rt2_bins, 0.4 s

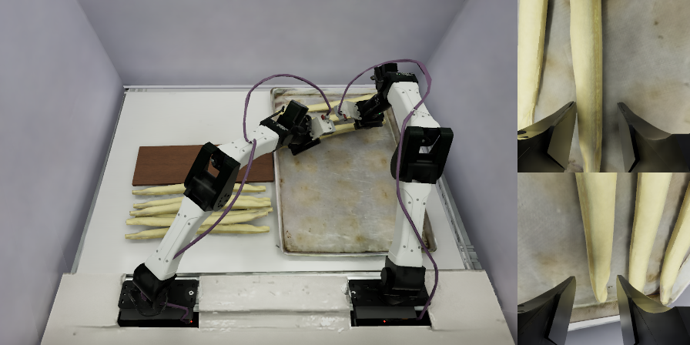R 553 -336 59, 24 21 -95, 94 20 28, 43. L 490 -115 28, 42 -60 -68, -91 -32 -28, 44. Camera -109 45 859, 50 -1 -87, -1 -100 1

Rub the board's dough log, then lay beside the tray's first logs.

0 128 128 128 128 129 128 122 128 127 129 127 128 129 124
